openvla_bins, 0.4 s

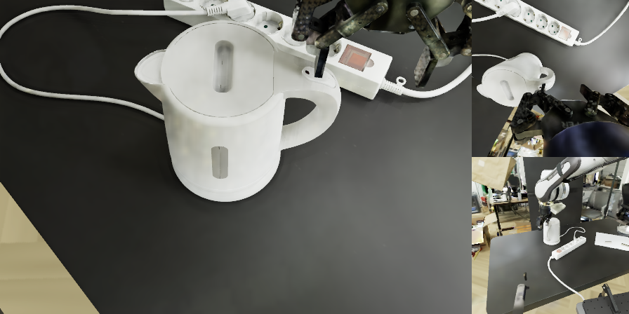R 123 -76 445, -1 55 83, 99 10 -5, 89. Camera 539, 0 -44 -90

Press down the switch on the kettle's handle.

128 126 125 128 129 128 255
